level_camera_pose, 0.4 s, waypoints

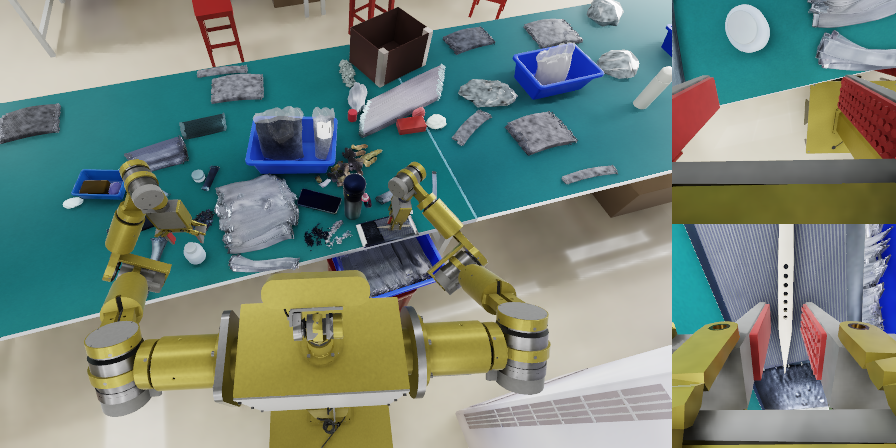R 215 1209 708, -8 100 5, 7 6 -100, 22. L -463 1015 536, 0 100 1, 100 -1 4, 81. Camera 1235, 0 86 51, 100 0 0
R554802427492600505507506400022 L384754384500600501600499504081

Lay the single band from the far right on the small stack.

R559795429493599507489507401024 L384754384500600501600500505083
